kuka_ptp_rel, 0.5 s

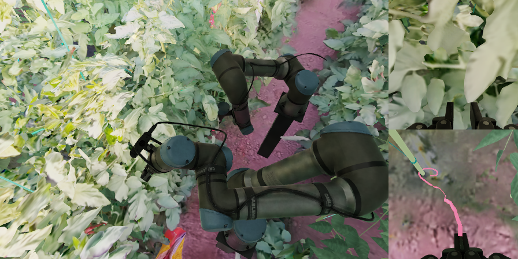R joints -42 -160 -127 27 80 39, 424 -189 313, 27 -1 -96, 12 -99 4, 1. L joints -58 -55 -124 -68 75 30, 398 394 939, 47 -2 -88, -2 -100 2, 22. Camera 113 588 1715, 24 -44 -86, -88 -48 0

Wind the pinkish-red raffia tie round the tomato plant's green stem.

R: PTP_REL {A1 6.24, A2 10.12, A3 9.36, A4 -21.03, A5 -3.75, A6 -7.36}
R: GRIP(0.0)
L: GRIP(21.8)
